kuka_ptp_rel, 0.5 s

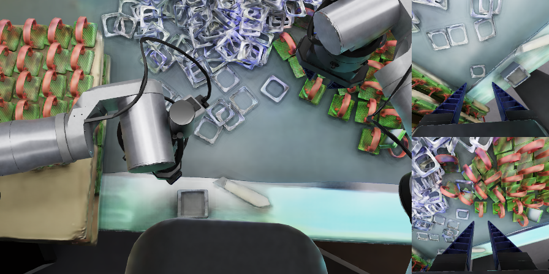R joints -58 -37 38 -70 -58 93 -33, 430 -206 89, 1 0 -100, -41 -91 0, 33. L joints -54 38 -63 -108 56 92 58, 276 92 62, -1 0 -100, -71 -70 1, 63. Camera 138 -8 1127, 17 1 -99, 4 -100 0

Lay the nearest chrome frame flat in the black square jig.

R: PTP_REL {A1 -1.25, A2 -1.28, A3 3.78, A4 0.22, A5 -2.94, A6 -2.31, A7 1.16}
R: GRIP(32.2)
L: PTP_REL {A1 -0.92, A2 0.23, A3 -2.01, A4 0.71, A5 0.23, A6 -1.78, A7 -0.63}
L: GRIP(62.2)
